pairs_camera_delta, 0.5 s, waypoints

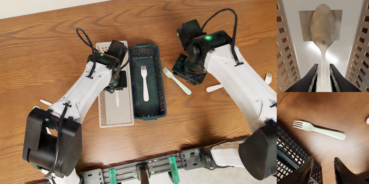R 167 -55 658, -1 22 98, 87 48 -10, 35. L -93 -25 736, 1 20 98, 100 -8 1, 20. Camera 753, 1 -21 -98

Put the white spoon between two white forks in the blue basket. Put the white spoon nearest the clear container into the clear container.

R: position x=+60 y=+7 z=+12 rotation rx=-0.3 ry=+2.5 rz=+11.4 grip=+1 | L: position x=-5 y=+5 z=-12 rotation rx=-2.0 ry=-1.2 rz=+0.2 grip=-1
